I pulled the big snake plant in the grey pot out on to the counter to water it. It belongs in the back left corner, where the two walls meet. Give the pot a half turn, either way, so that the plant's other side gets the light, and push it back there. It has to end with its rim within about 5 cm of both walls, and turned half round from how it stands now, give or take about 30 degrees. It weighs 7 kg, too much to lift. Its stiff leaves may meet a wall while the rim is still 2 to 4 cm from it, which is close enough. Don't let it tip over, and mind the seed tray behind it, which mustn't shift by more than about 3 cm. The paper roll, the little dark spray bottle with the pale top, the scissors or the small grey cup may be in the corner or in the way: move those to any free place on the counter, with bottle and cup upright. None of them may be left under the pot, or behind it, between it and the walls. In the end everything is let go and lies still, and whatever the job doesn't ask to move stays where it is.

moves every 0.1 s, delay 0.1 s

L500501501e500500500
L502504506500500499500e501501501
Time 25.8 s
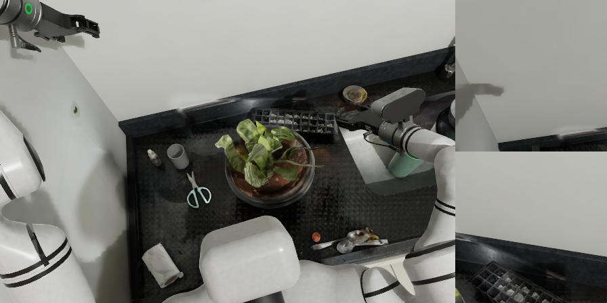C561 R562680372465557574590499543062e582668271 L421596368495580560600502506062e435565282

L504509512501501498500e501502502
L506515518501502496500e502503504
L506522522501501495500e504503504
L507528525501501495500e507502503
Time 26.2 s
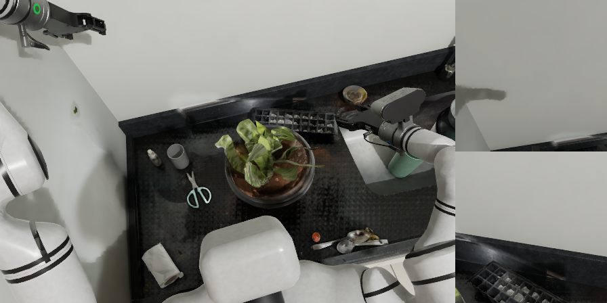C561 R562680372465557574590499543062e582668271 L423599374499579561600498504062e434566284

L508534527501501494500e510500502
L509540527501500494500e512498501
L509546526501499494500e514497500
L512551523501499495500e511502504
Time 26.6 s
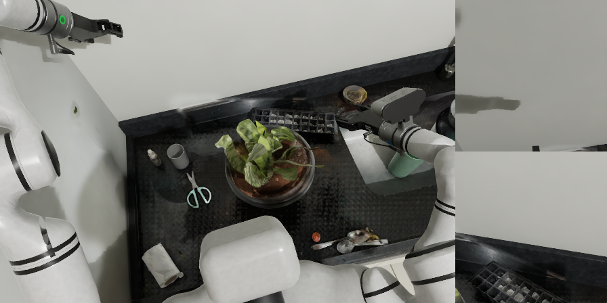C561 R562680372465557574590499543062e582668271 L425615386506577564599489503062e436569287

L511557520500498495500e507507507
L511564514498498496500e506510509
L509570508497498498500e505512510
L508575500496497499500e506511509
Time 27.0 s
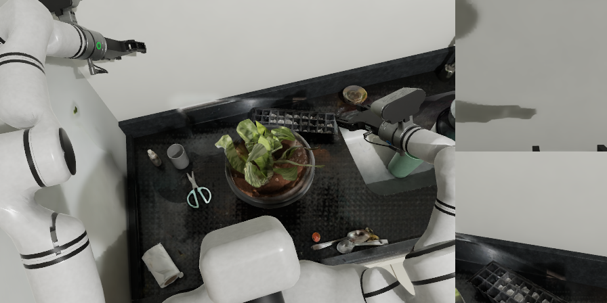C561 R562680372465557574590499543062e582668271 L429635393509576564599484505062e439571289

L508577492496497500500e506511508
L508576484495497501500e506511508
L509575476494497502500e506512508
L509572470493498503500e506512508
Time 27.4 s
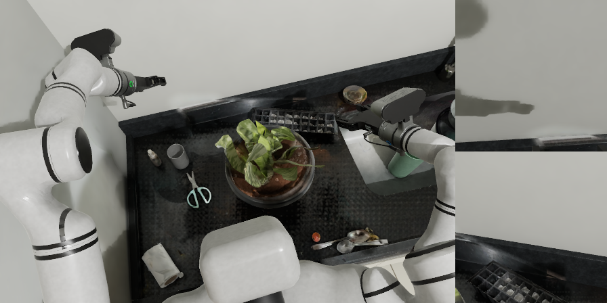C561 R562680372465557574590499543062e582668271 L434668389506580560598485510062e441576292

L509568465493499504500e505512507
L508562462494500505500e504511507
L507555459494501505500e504510506
L505547460494501505500e504510505
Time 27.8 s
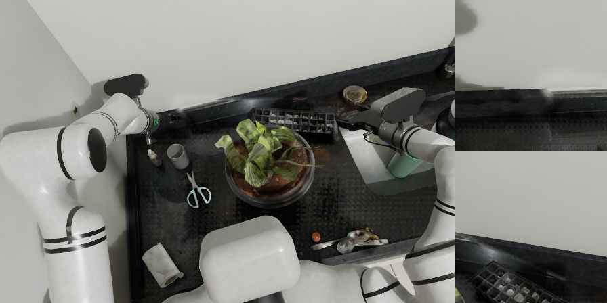C561 R562680372465557574590499543062e582668271 L438692375501585553599492510062e443580295

L505540462494500505500e504509504
L505532466495501504500e503508504
L504524472496502504500e502506503
L500517479497501503500e502505502
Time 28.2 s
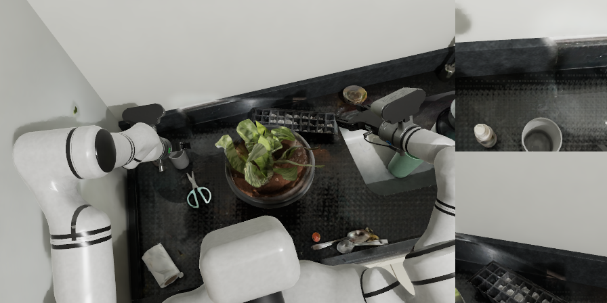C561 R562680372465557574590499543062e582668271 L440705362497588547600498509062e444583296

L501511487e502503501
L501505494e501502501
L500502497
hold
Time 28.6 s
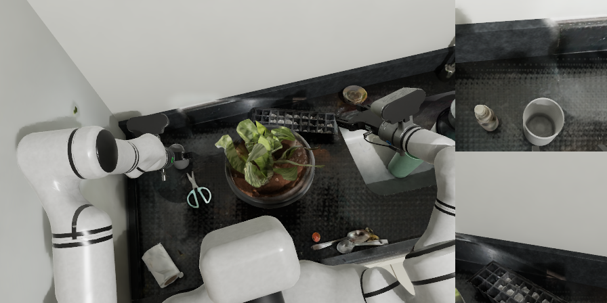C561 R562680372465557574590499543062e582668271 L441707359496589546600500508062e444584297

hold
hold
hold
L500507514502500500478
L501513527505500500478
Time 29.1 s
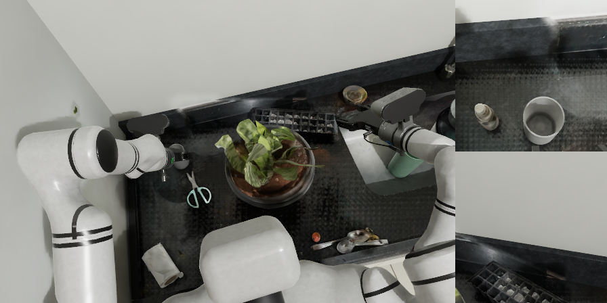C561 R562680372465557574590499543062e582668271 L440708360496588547600500508058e444585297

L501517530506500500486
L500513516503500500500
L499513511502500501500
L500514512502500501500
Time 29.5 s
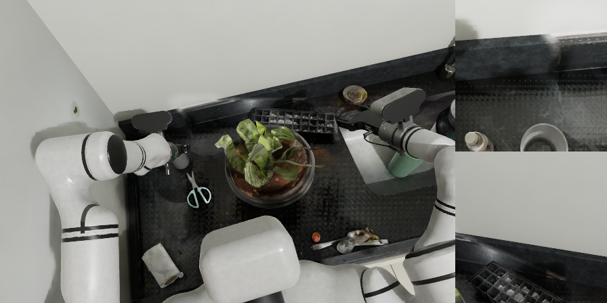C561 R562680372465557574590499543062e582668271 L440712369496585552600500508041e443593300

L500515511502500500500
L499512508
L499511504
L500510501
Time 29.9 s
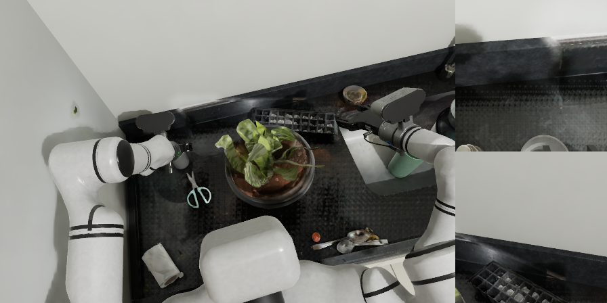C561 R562680372465557574590499543062e582668271 L440717374496584554600500508041e443599301

L499510499
L500508500
L500507500
L500507500
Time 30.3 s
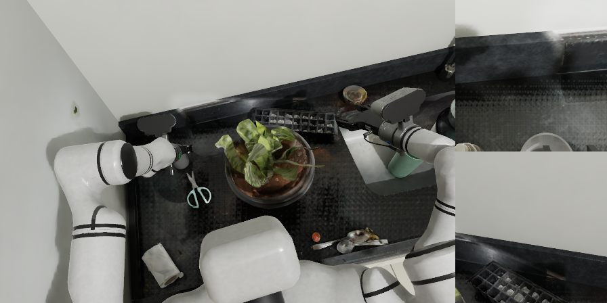C561 R562680372465557574590499543062e582668271 L440720373496584554600500508041e443602302

L500507500
L500505500
L500503500
hold
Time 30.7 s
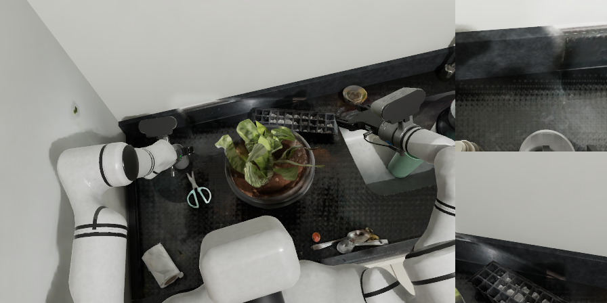C561 R562680372465557574590499543062e582668271 L440722373496584554600500508041e443604302

hold
hold
L500500501501500500460
L500500500501500500460
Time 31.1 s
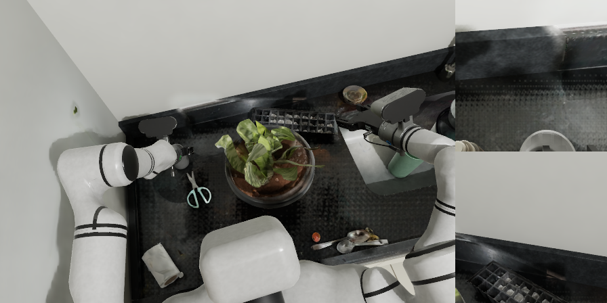C561 R562680372465557574590499543062e582668271 L440722374496584555600500508028e443604302

L499501499500500500473
L499500500500500500492
hold
hold
